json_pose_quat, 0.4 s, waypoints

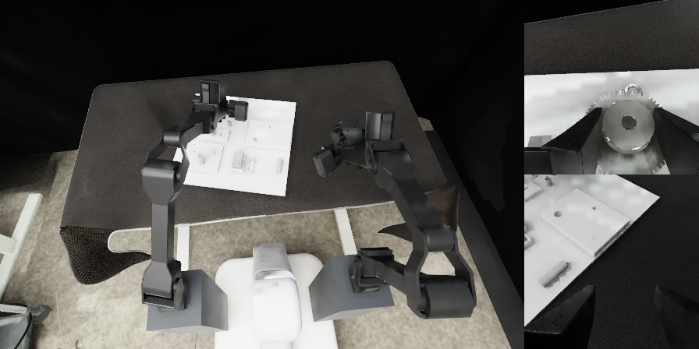R 331 -204 166, 68 34 -65, 45 -89 0, 38. L 616 90 54, 79 -23 -58, -28 -96 0, 29. Camera -116 7 841, 49 -2 -87, -9 -100 -2
{"right": {"position": [0.331, -0.204, 0.166], "rotation": [0.096, -0.883, -0.209, -0.410], "gripper": 0.038}, "left": {"position": [0.616, 0.090, 0.054], "rotation": [0.065, 0.879, -0.123, 0.456], "gripper": 0.029}}

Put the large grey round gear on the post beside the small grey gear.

{"right": {"gripper": 0.039}, "left": {"position": [0.615, 0.090, 0.049], "rotation": [0.064, 0.879, -0.122, 0.456], "gripper": 0.019}}
